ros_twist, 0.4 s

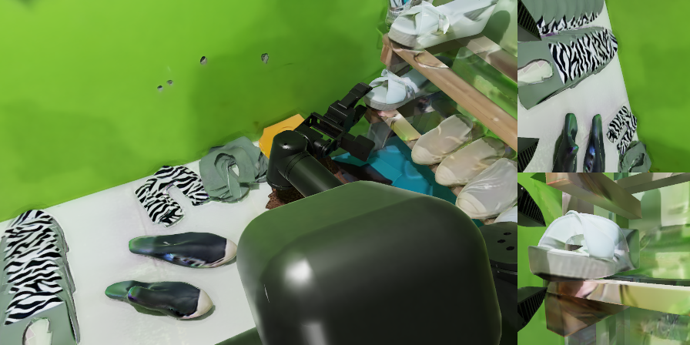R 614 -473 151, 41 -91 1, 0 -1 -100, 64. L 264 428 225, 74 -34 -58, -41 -91 2, 94. Camera -21 105 805, 59 -25 -77, -39 -92 0

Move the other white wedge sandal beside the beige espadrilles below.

right_twist: {linear: {x: -0.026, y: 0.056, z: 0.014}, angular: {x: 0.07, y: 0.04, z: 0.07}}
right_gripper: {position: 0.064}
left_twist: {linear: {x: 0.000, y: 0.000, z: 0.000}, angular: {x: 0.00, y: 0.00, z: 0.00}}
left_gripper: {position: 0.094}
